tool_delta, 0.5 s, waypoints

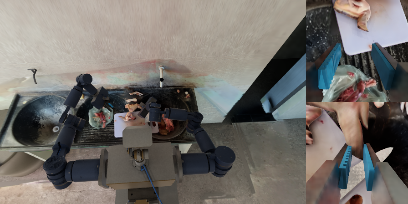R -76 1162 675, -31 85 43, 56 -20 80, 13. L -317 1137 663, 53 81 -25, -12 -21 -97, 37. Camera 1234, 0 85 53, 100 0 0

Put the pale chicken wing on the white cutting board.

R456396449497490496487 L493495485500500500499
